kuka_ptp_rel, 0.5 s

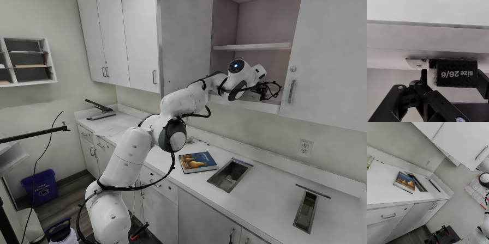R joints -13 31 -1 -53 19 146 -25, 867 -180 568, 89 -3 -45, 1 100 -4, 65. Camera -184 -505 755, 72 61 -35, 65 -76 0

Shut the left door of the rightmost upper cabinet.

PTP_REL {A1 -0.76, A2 -17.58, A3 0.28, A4 -24.17, A5 3.53, A6 6.05, A7 -4.68}
GRIP(80.7)
